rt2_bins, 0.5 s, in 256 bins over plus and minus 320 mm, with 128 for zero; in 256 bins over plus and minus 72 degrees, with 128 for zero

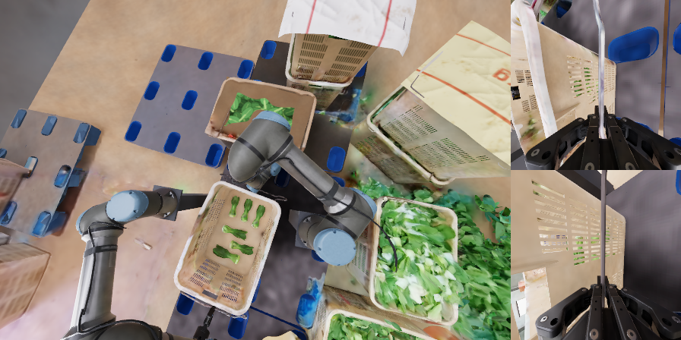R 156 -17 219, -70 14 -70, 69 -15 -71, 8. L -578 72 290, 56 -12 -82, -80 17 -57, 10. Camera 130 -143 1295, 15 11 -98, 17 -98 -8

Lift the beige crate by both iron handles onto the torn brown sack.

0 139 126 132 124 108 128 254 126 128 131 130 136 128 255
